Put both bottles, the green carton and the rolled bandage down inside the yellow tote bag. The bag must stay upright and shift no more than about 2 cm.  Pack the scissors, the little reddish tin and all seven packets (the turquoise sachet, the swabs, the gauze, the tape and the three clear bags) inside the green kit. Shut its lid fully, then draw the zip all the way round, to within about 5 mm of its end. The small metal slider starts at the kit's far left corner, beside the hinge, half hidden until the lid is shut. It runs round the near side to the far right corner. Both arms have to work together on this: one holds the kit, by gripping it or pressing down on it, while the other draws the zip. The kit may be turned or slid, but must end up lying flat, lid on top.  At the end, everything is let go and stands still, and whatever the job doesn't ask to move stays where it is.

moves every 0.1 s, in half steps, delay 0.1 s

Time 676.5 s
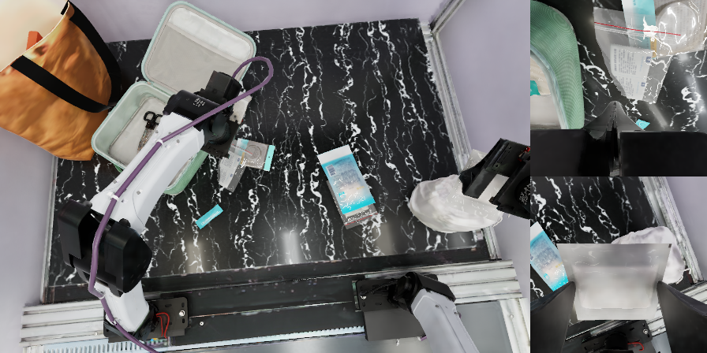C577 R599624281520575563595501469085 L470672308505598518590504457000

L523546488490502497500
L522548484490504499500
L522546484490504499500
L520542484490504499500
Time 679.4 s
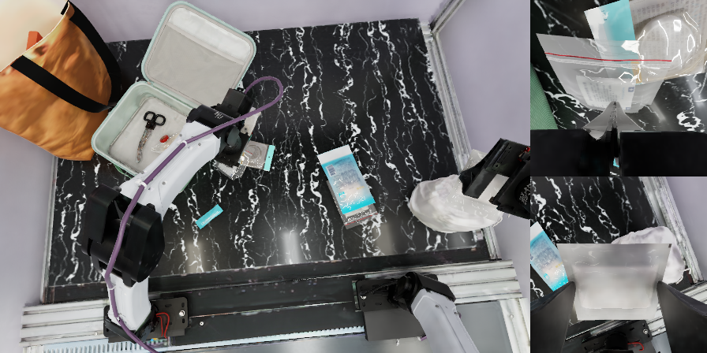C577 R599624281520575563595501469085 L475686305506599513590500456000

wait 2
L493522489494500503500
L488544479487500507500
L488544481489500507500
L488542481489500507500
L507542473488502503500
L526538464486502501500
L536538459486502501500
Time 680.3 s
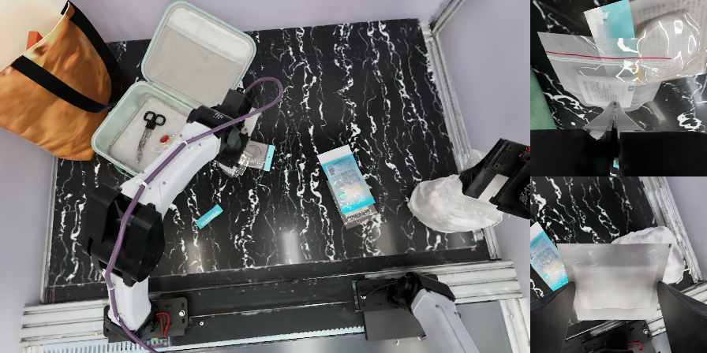C577 R599624281520575563595501469085 L475687305506599513590500456000

L543538456486502501500
L545538456486502501500
L542538458488500501500
L540538462488500501500
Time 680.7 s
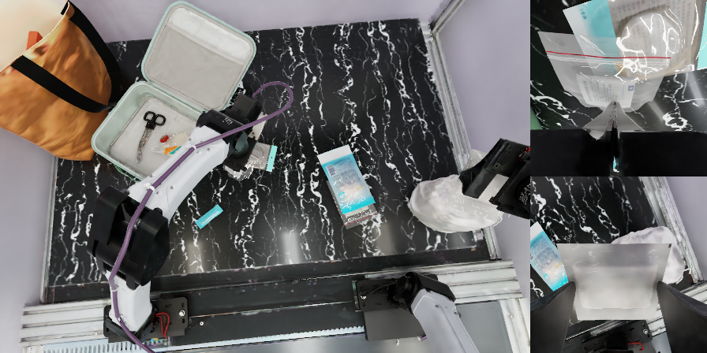C577 R599624281520575563595501469085 L480687303507599513589500454000

L540538462488498503500
L531538469488498503500
L521538472488500503500
L513538475488500501500
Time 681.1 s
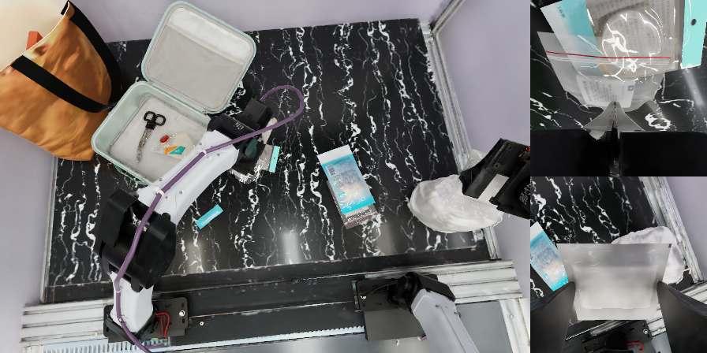C577 R599624281520575563595501469085 L484687301507599513589500454000

L508536477488500501500
L505508492496498502500
L501480506502498500500
L501454506
L501430506
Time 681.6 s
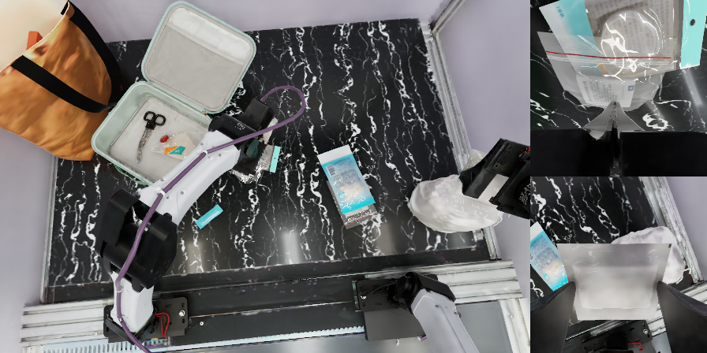C577 R599624281520575563595501469085 L485687300507599513589500455000

L497436508499496492540
L488452503493492485540
L480470498488488479540
L478470500490488483540
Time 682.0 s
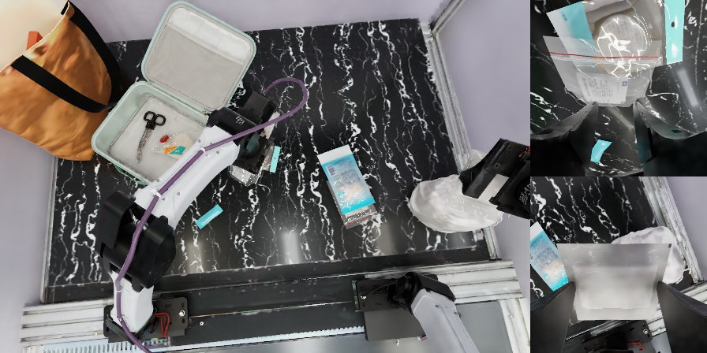C577 R599624281520575563595501469085 L487682302510599512590496456040

L480470500493492487540
L490468497499496492531
L497470494501500494509
L495470493
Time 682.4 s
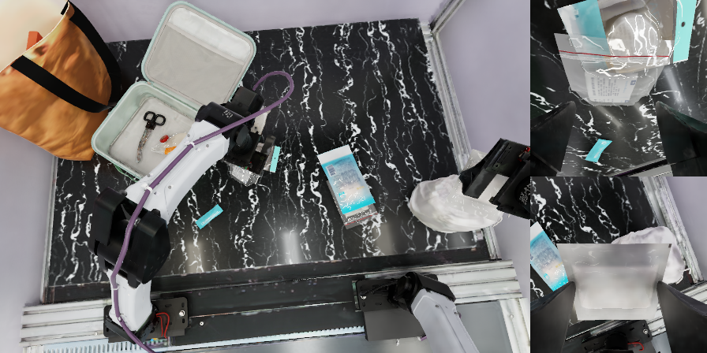C577 R599624281520575563595501469085 L484682302515598509591489460084

L494468497
L494468499
L494474501
L494488499
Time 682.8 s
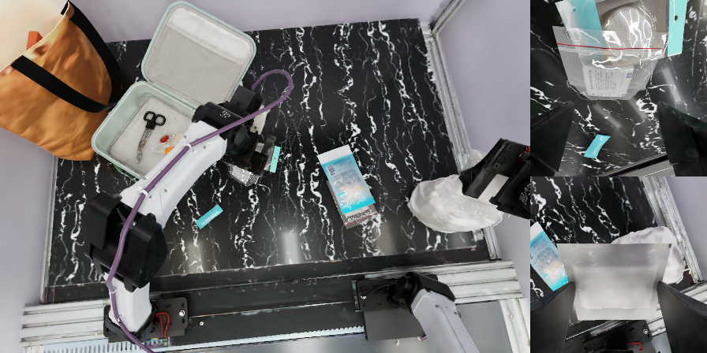C577 R599624281520575563595501469085 L485679302517598510591488460086

L494502499
L496508500
L498508500
L500508500
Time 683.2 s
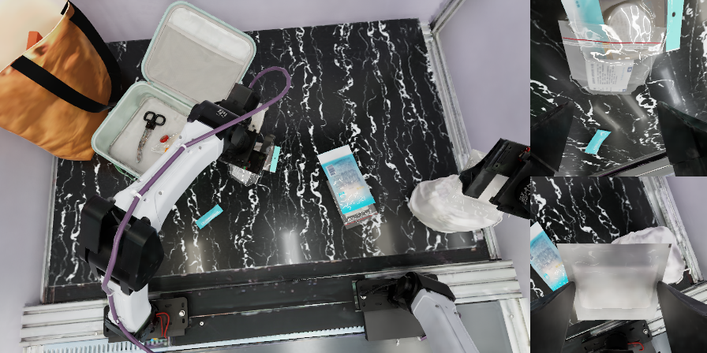C577 R599624281520575563595501469085 L484677302517598510591488460086

L500506500
L498512500498502502500
L496518500498504502500
L496522500498506502500
L494528499498508502500
L494532499498510502500
L496532502498510502500
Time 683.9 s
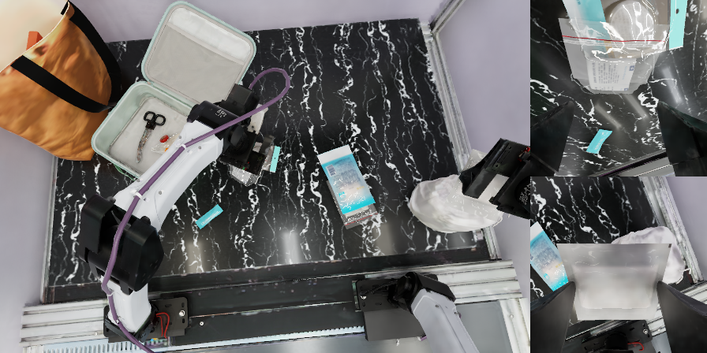C577 R599624281520575563595501469085 L483678301517598509591488459086

L499534506500510502500
L499536508500510500500
L499540506500510500500
L499544506500508500500
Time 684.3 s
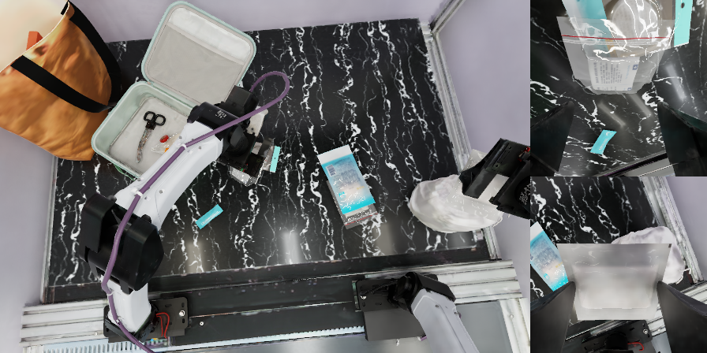C577 R599624281520575563595501469085 L482680301516598508589489456086

L503544506
L505540509
L505540509
L505540509
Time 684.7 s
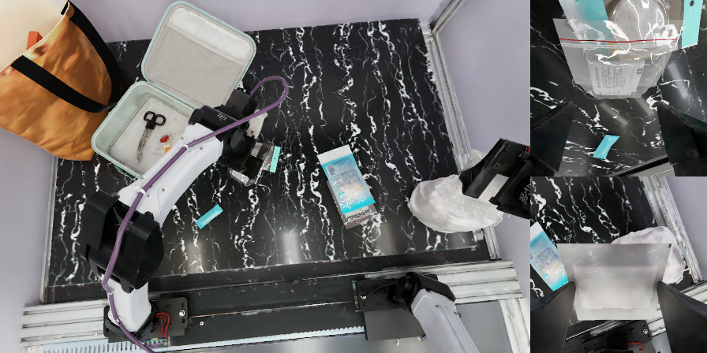C577 R599624281520575563595501469085 L482683300516598507589489455086

L505540509
L505542507
L505544507
L505542507
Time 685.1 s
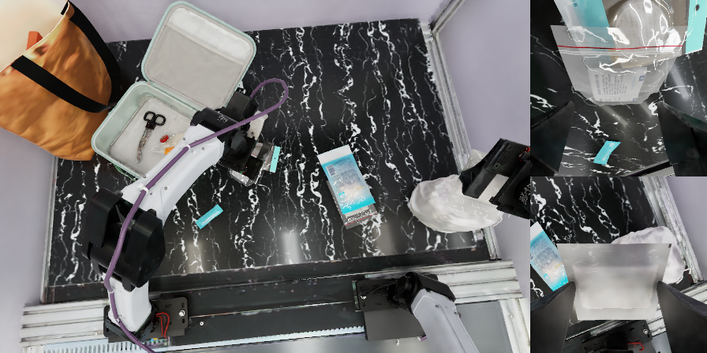C577 R599624281520575563595501469085 L482685300516598508589489455086

L505542507
L505542507
L503540506
L505540507
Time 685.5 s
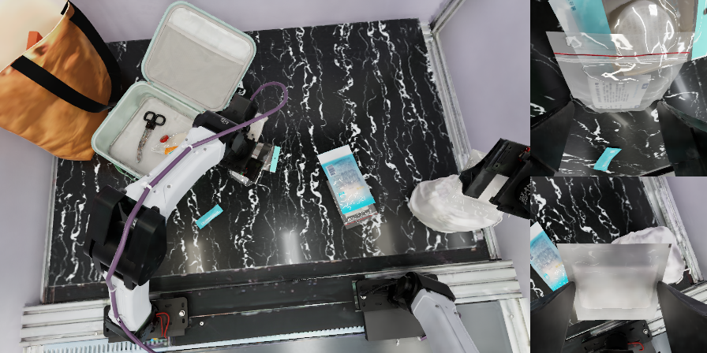C577 R599624281520575563595501469085 L482688300516598507589489455086

L500500500500500500500
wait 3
L504504498
L509508495
L517508492
L523508488
L528508485
L530506485
L530506485
L529506487
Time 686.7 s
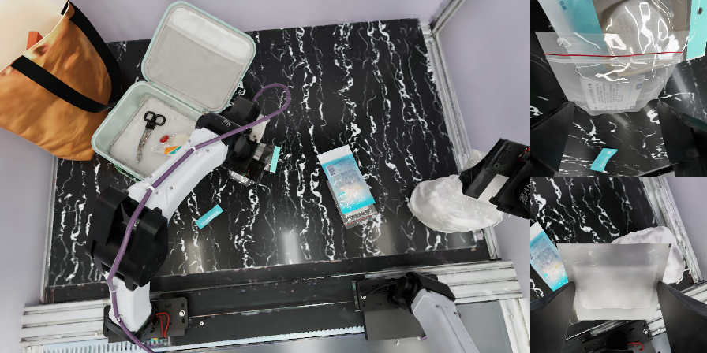C577 R599624281520575563595501469085 L483688299516598507589489455086

L527508489
L521506492
L521506492
L521506492
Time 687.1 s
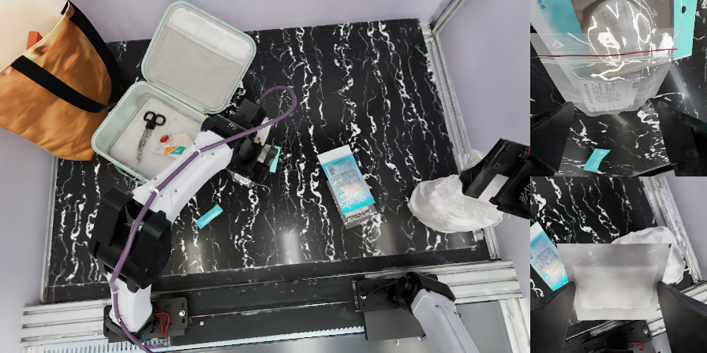C577 R599624281520575563595501469085 L486688298516598507589489455086

L519508494
L517508496
L514508497
L512508497
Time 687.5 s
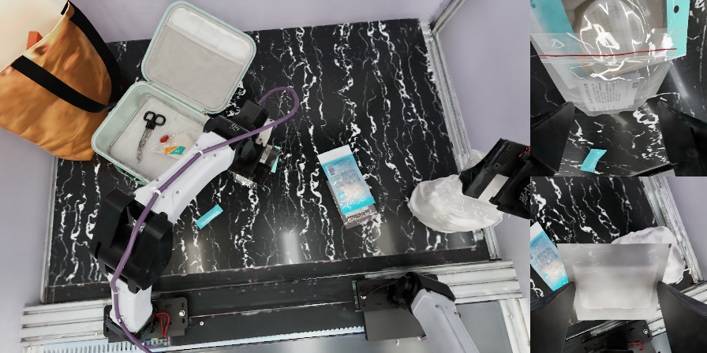C577 R599624281520575563595501469085 L487688297516598507589489455086

L512508497
L512508497
L510506499
L510506499
L508506501
L506506501
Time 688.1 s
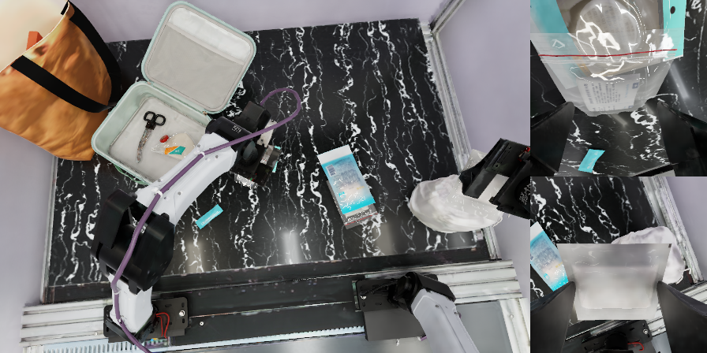C577 R599624281520575563595501469085 L487688297515599508589490455086

L504506500
L504506500
L506508501502500502500
L508512499505500509500
L510516497507502513500
L508518497509502515500
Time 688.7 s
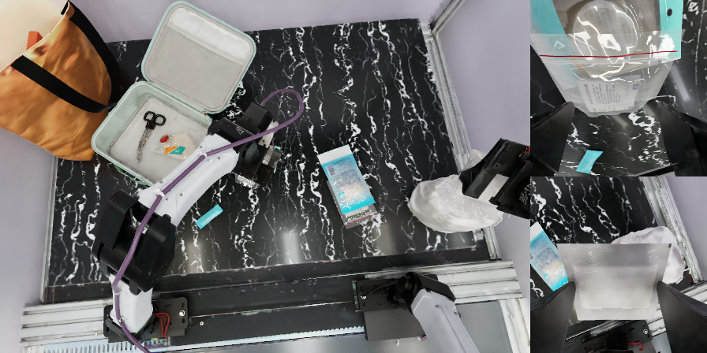C577 R599624281520575563595501469085 L489688297514599509589491455086

L500518500508500517500
L492520503506498519500
L487520505504496517500
L487518505503496514500
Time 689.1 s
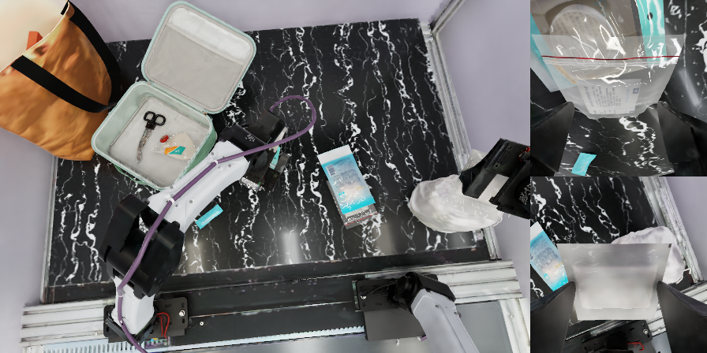C577 R599624281520575563595501469085 L491689296509599513588498453086

L487516505501496510500
L487514505499498508500
L488516503497498508493
L488516503497498508493
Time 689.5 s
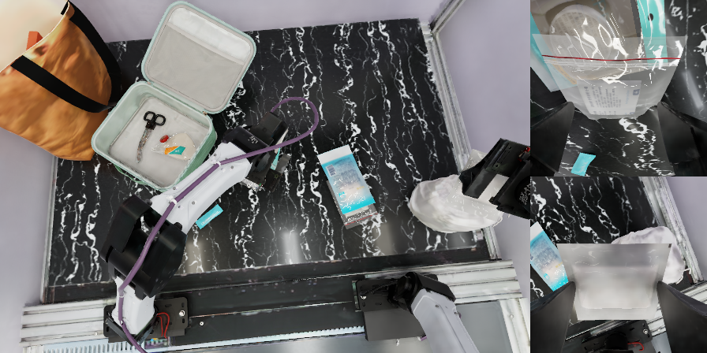C577 R599624281520575563595501469085 L491689296508599515589500454086

L488516503497498506494
L488514503499498506494
L490494503499498506494
L490474503499498506504
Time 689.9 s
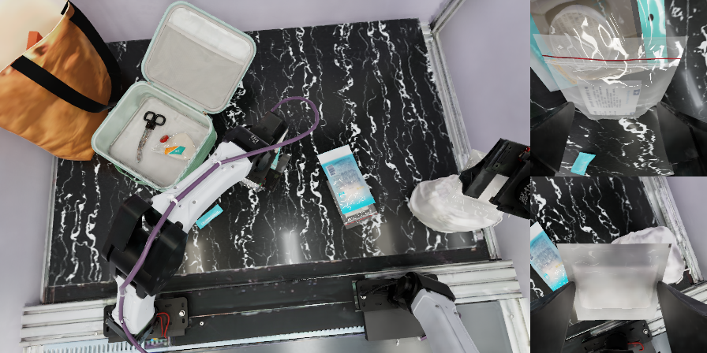C577 R599624281520575563595501469085 L491689296507599514589500454085

L490446503
L488420503
L488424501
L486442497
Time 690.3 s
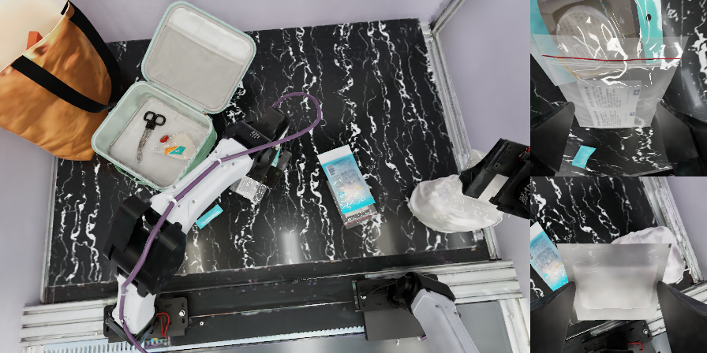C577 R599624281520575563595501469085 L492685297506599514589501455085

L483460492
L484464494
L486464499
L488464501
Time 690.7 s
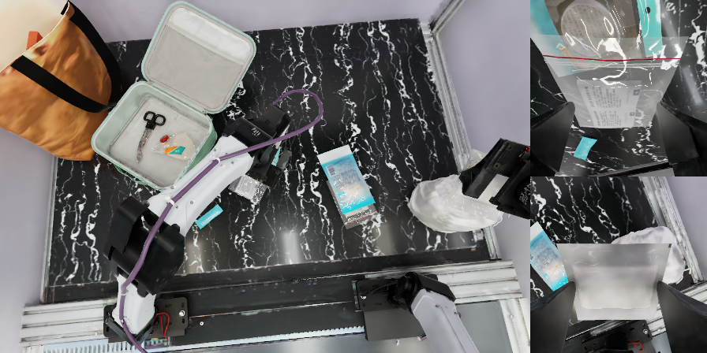C577 R599624281520575563595501469085 L491683296505599512589501455085

L492464503
L497466506506502499500
L499470506506502497500
L501480506
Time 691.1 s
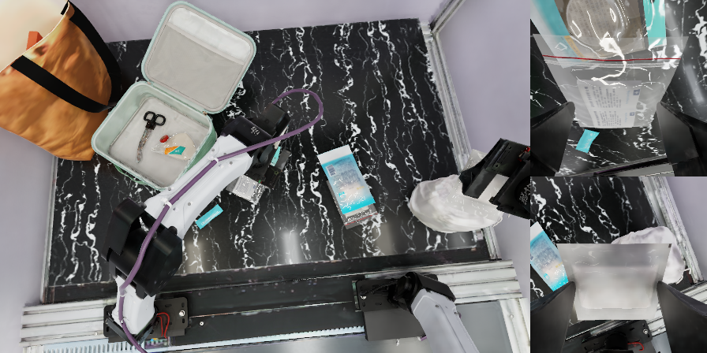C577 R599624281520575563595501469085 L490681296503599512589502455085

L500494504
L500506500
L498510500
L498510500
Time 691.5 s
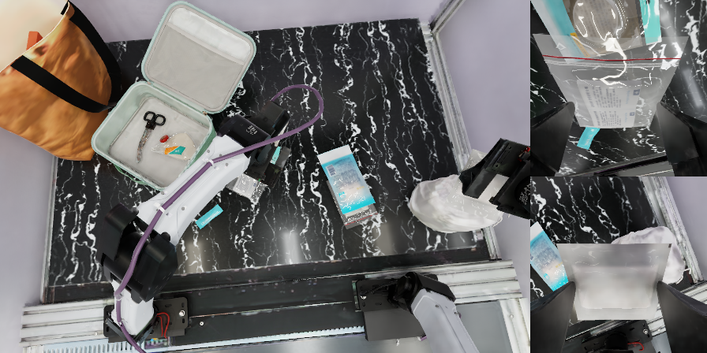C577 R599624281520575563595501469085 L490678296505599514589502455085

L473486491
L445464485
L420444478498502502500
L404426478
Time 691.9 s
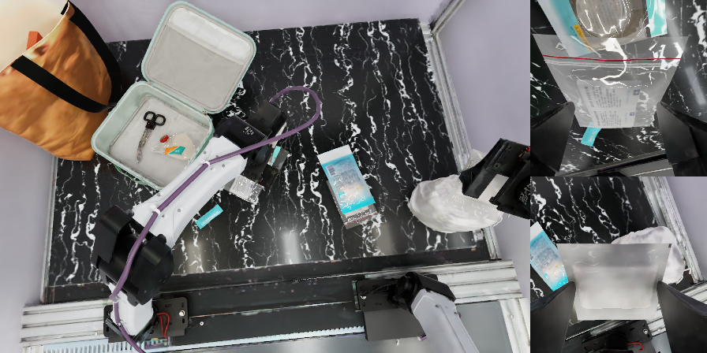C577 R599624281520575563595501469085 L487676295504599514589503454085

L405432487
L407450485496504502500
L427476487492506501500
L431492489490506503500
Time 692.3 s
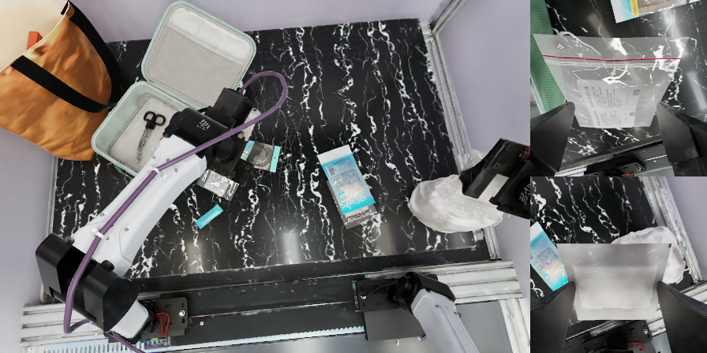C577 R599624281520575563595501469085 L473663295505598518589504455085

L432496495490506501500
L427496503492506499500
L425494509492506497500
L424496517494506497500
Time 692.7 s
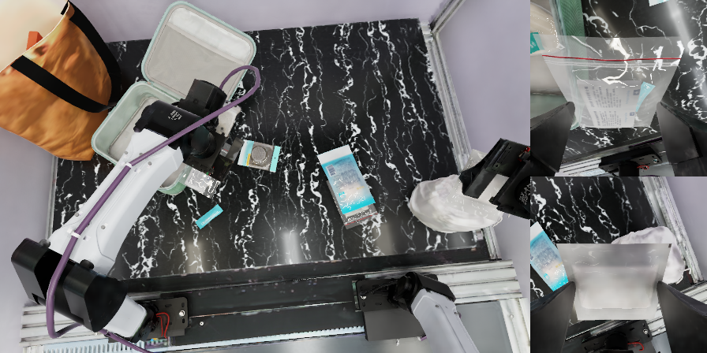C577 R599624281520575563595501469085 L462661297503599516589505454085

L426500521494508497500
L429502527494508497500
L430502533496508496500
L436510536496508496500
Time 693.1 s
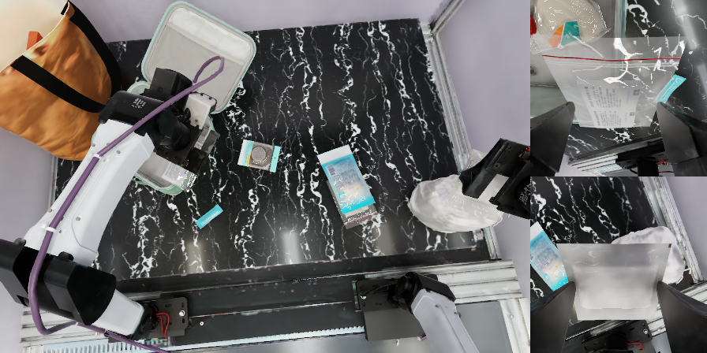C577 R599624281520575563595501469085 L449660301503599516588505453085

L441524532492508495500
L449536527488508495500
L455540526488508495500
L460550522490508495500
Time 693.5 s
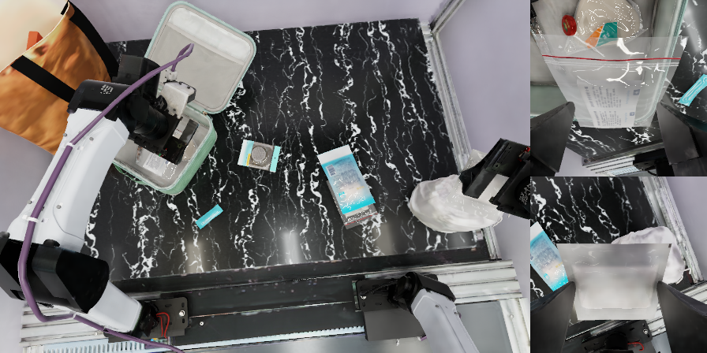C577 R599624281520575563595501469085 L438659307503598517588506452085

L462560522492506495500
L474576518494504495500
L486592517495504493500
L499606510495504493500
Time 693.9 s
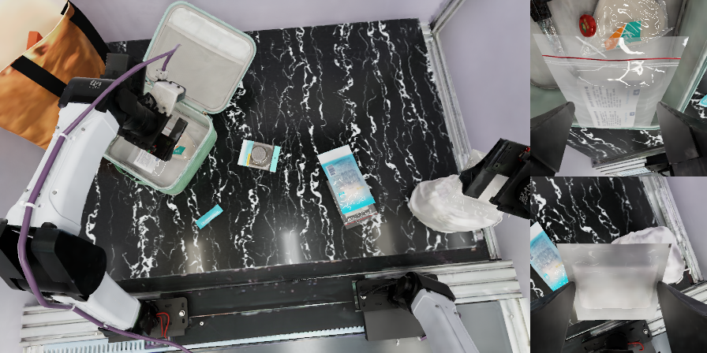C577 R599624281520575563595501469085 L432664309503599515587505450085

L505610511497502494500
L507600511499500494500
L507586513501500492500
L507562515501500492500
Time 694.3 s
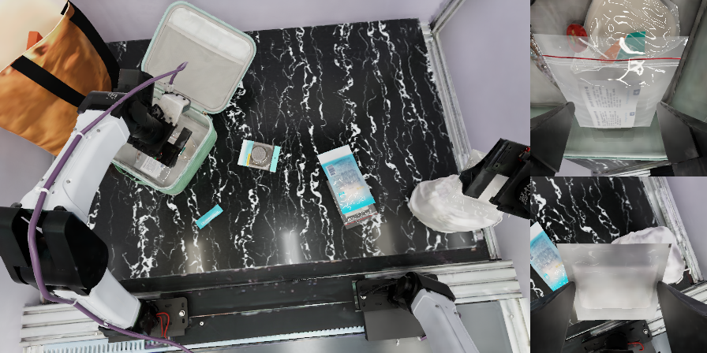C577 R599624281520575563595501469085 L431676308503599513586504449085

L507546511501500492500
L505536507499500494514
L506536501497500494500
L504534498495498493500
